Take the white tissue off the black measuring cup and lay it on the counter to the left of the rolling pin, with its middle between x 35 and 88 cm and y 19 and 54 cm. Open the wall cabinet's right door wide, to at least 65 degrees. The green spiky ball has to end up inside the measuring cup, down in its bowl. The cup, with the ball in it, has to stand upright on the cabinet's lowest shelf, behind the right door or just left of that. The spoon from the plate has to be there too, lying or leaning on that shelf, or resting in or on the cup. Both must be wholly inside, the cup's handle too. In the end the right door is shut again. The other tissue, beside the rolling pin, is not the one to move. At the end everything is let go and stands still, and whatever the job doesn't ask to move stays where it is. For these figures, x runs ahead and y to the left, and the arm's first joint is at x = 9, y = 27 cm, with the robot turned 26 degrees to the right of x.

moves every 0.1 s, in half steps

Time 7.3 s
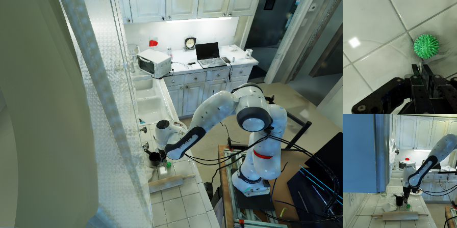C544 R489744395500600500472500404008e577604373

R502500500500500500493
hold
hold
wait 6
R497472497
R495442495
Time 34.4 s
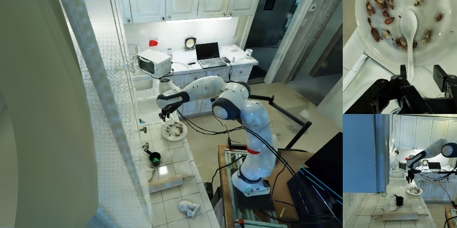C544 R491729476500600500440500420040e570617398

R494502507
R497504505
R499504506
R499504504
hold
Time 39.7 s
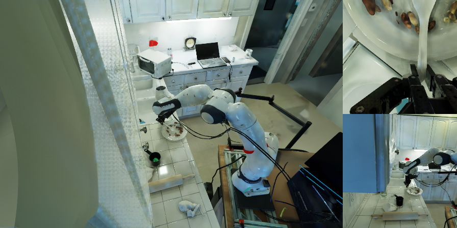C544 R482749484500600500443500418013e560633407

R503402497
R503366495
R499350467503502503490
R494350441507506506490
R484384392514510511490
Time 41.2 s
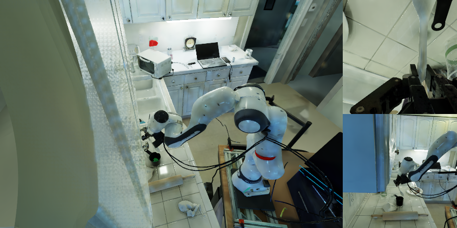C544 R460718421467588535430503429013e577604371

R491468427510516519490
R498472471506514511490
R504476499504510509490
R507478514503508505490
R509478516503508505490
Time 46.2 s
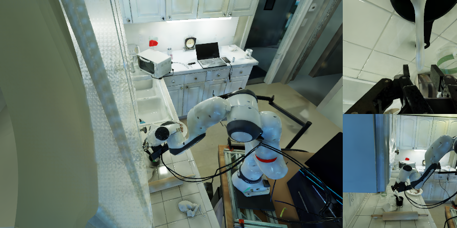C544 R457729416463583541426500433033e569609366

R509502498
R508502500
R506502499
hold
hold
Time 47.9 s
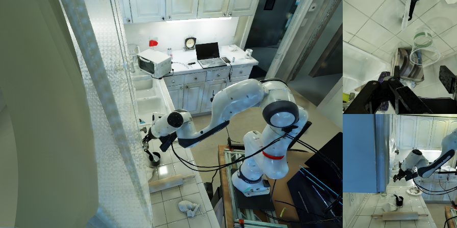C544 R463692403451580535447504415057e600596371

R555362424511456506500
R553364423512458509500
R551364423512460509500
R551366423512460511500
R551366423512458511500
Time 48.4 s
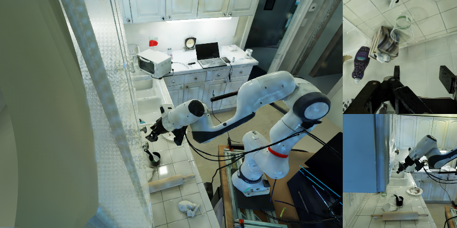C544 R472665389438574526471510405057e625596378

R551368423510458510500
R551370423510458508500
R549370423510458510500
R547370422510458510500
R545368424510458512500
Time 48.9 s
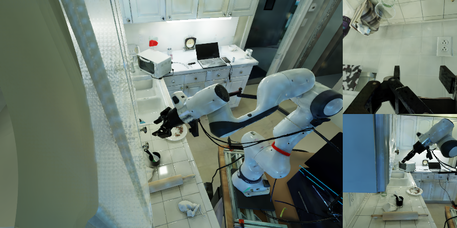C544 R481640374428568513497517401057e643602386

R541366425510460512500
R534364429512462513500
R529364431512464513500
R516386444510472512500
R505406458508478510500
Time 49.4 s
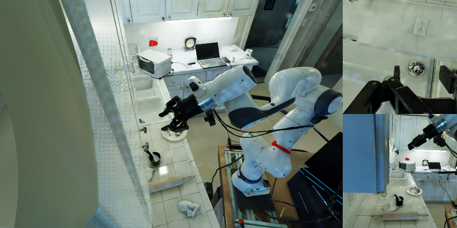C544 R490618362421561501518524404057e651608395

R493444476505488505500
R484470488502494500500
R479486493
R478490495
R478490497
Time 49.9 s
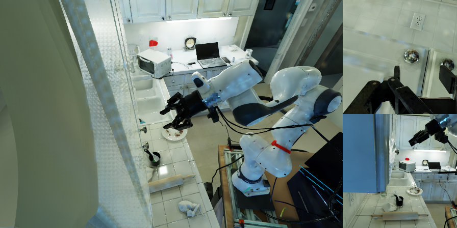C544 R491612359420559497523526406057e651609397

R478490497
R478492499
R482496500
R485498501
R494500501
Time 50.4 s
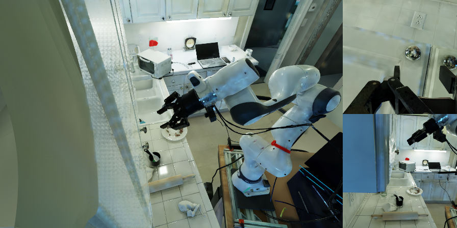C544 R488611359420560498523526406057e648608396

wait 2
R504500501
R504500501
R504500501
R504500501
R504500501
R504500499
hold
R502502498
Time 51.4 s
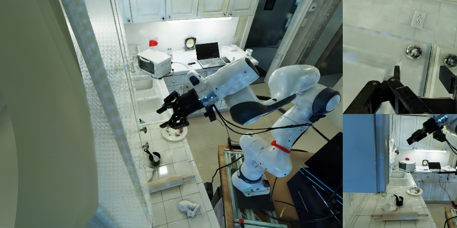C544 R488610359420560497522526406057e648608396

R502504498
R502504498
R502504498
hold
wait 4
R482516500
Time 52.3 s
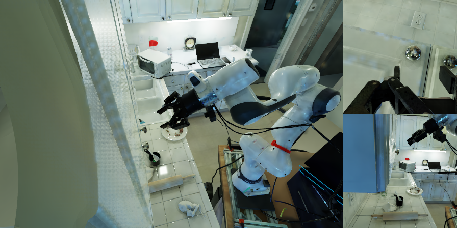C544 R489611359420560497523526406057e648608396

R464534498
R445548500
R434552500
R434546502
R440536502
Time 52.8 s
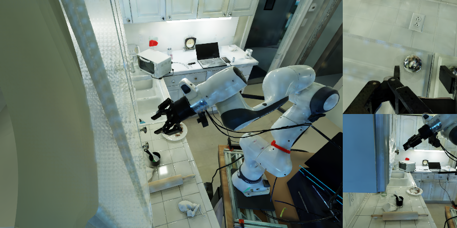C544 R482619359421561496524524406057e644605394

R448526503
R454518503
R460512504
R468506505503502505500
R470504506503504505500
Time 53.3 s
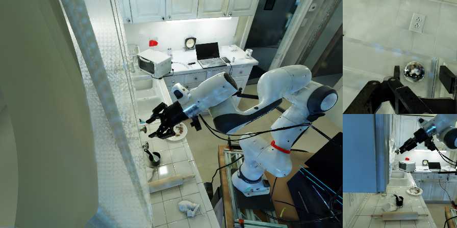C544 R477623358421561496524524406057e640603392

R470504506
R470506506
R468508507
R470504508
R476500509
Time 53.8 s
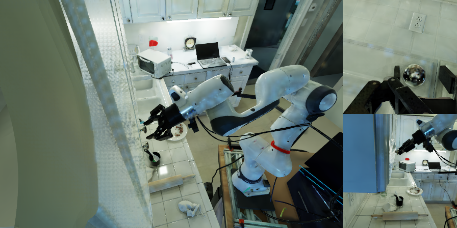C544 R474625358420560495524525406057e638602391

R479496510
R481494510
R481492510
R481492510
R484494509
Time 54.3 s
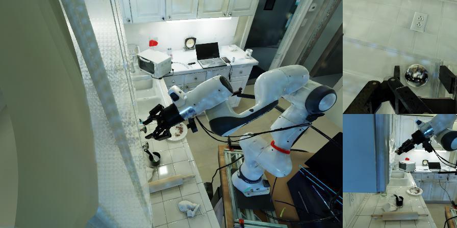C544 R474625358420560496523525406057e637601391

R487496505502502502460
R491498502500502500460
R496498501500500500460
R500498500500500500460
R502500498500500500466
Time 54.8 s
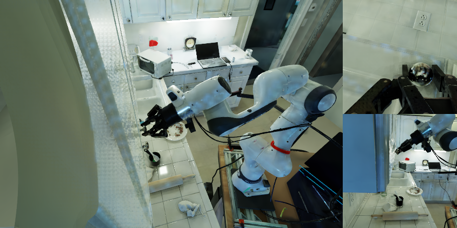C544 R472625359419559498522526406035e636601390

R502500498500500500465
R502500498500500500465
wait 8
R525500507500492500490
R546500514500484500490
R580500527500472500490
R608500540500460500490
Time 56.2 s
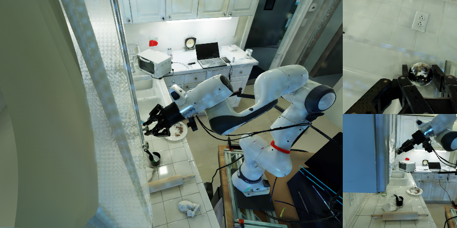C544 R475625360419559494526526407035e639604394

R631500557500450500490
R643500569500446500490
R644500582498442500490
R640500589498442502490
R630500597498442502490
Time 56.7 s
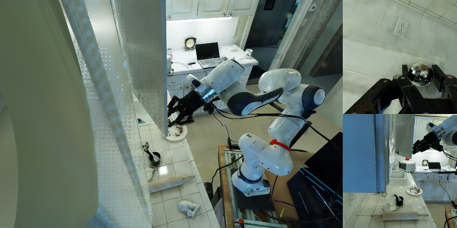C544 R495625370425561475549527417035e653622413

R621500602495442503490
R610500605495444503490
R599500609495444503490
R589500611495442503490
R579500611495442503490
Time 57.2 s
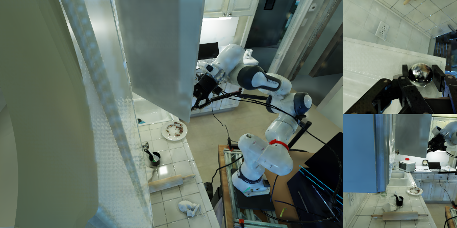C544 R517625392437561452573526437035e661647427

R568500611495440503490e469542540
R560502611497440503490e458518534
R549502613498440502490
R543502614498440502490
R534502610498440502490
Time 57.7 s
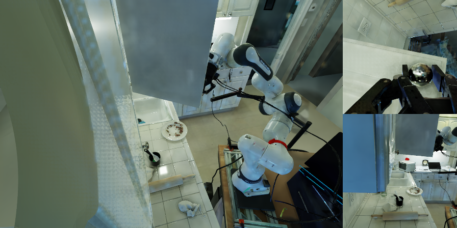C544 R528625413451560437587526457035e656653433

R526502606498440502490e398462535
R520502596500444500490e394452528
R514502589500448500490
R508502575502452500490
R506502567502456500490
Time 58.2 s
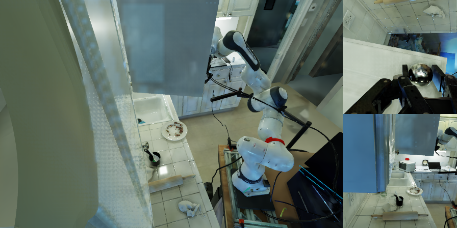C544 R532625435469558425595526481035e638651440

R503502554502460500490
R503502546502462500490
R502502527504470501490
R502502511504476501490
R503502497504480501490
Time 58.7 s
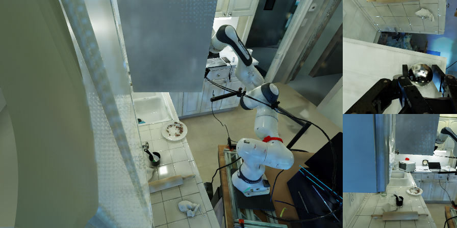C544 R532625443477558422596525491035e626647441

R502502490504482501490
R503502488504484501490
R503502488503484503490
R503502486502484502490
R503502486502486502490
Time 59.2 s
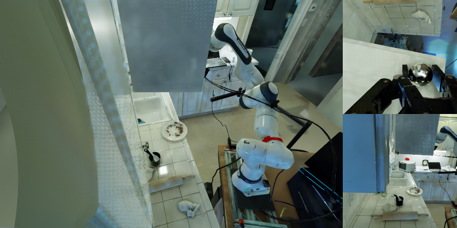C544 R532625443480560422597525495035e624644440

R503502488499490504490
R501502494497494503490
hold
hold
R502502500498500502521
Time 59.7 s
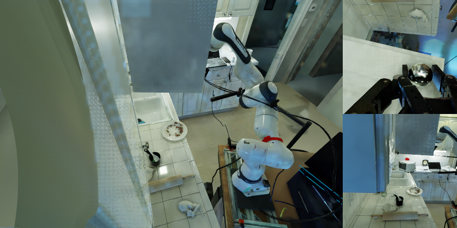C544 R532625442484560422597525499035e623643440

R502502502498500502521
R502502502498500502521
R497500503498504500514
R497498503498504500505
R498498502
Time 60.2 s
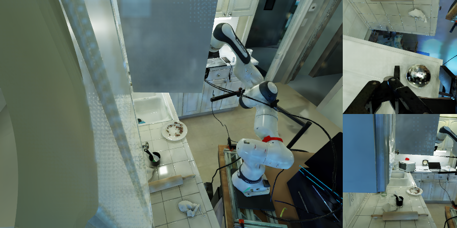C544 R533626442484560421596526501057e623643440

R496498501
R496496501
R496496499
R496496499
R496496499
hold
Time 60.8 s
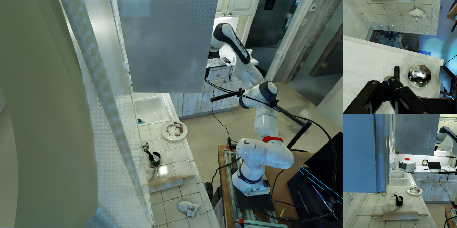C544 R533625442483559421597526499057e623644440

hold
hold
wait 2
R508484522502504498500
R515466546503506497500
R531452554507526485500
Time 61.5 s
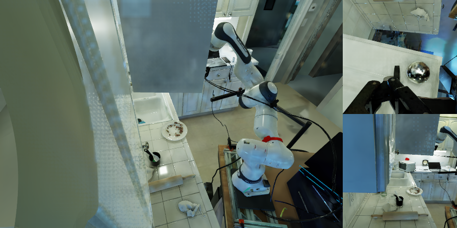C544 R533623445481558421597526496057e624643440

R544444554512542474500
R553446538515556466500
R562452524517562461500
R561464511517568461500
R555476502515570460500
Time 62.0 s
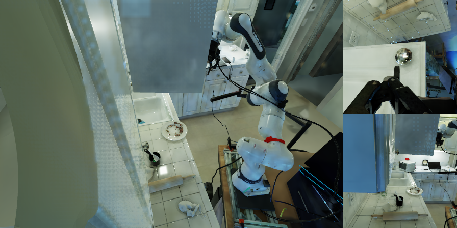C544 R542614451468564430594511467057e631636435

R552490489513570460500
R547500479511570459500
R546508469509570459500
R545514463509570459500
R545524454511570457500
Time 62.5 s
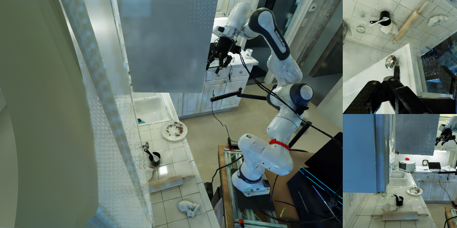C544 R553610447457577453567493426057e653629420

R544530448513570458500
R539540443515570458528
R535548442517570459528
R527560440522570462524
R521568441524570462515
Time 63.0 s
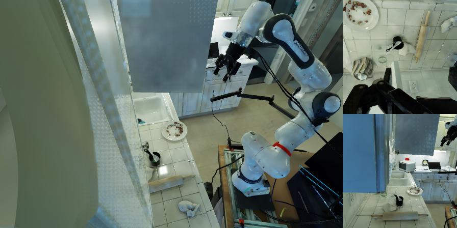C544 R561614434460589478528489405081e667624400

R509580439529572467505
R501590439533570470500
R482606441538570477500
R469620442542568484500
R454632447544562493500
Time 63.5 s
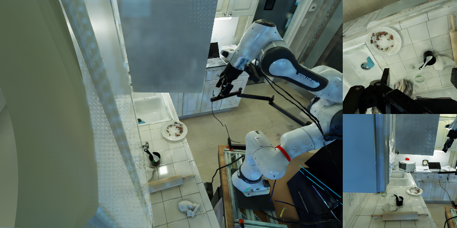C544 R557628419472595514484510402084e675621379

R443640451545558499500
R435642458544550505500
R428642464543544509500
R424638473538538512500e479478424
R419634478536534514500e458460428
